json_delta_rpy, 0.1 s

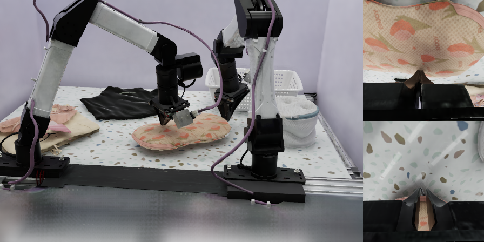R 351 -218 40, 23 -21 -95, -72 -70 -2, 14. L 216 -25 68, 17 -4 -98, -63 76 -14, 0. Camera -948 -181 547, 92 8 -37, 9 -100 1

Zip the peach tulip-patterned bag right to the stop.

{"right": {"position": {"x": -2.5, "y": -1.4, "z": 0.0}, "rotation": {"roll": 0.1, "pitch": 0.1, "yaw": -0.8}, "grip": 0.14}}
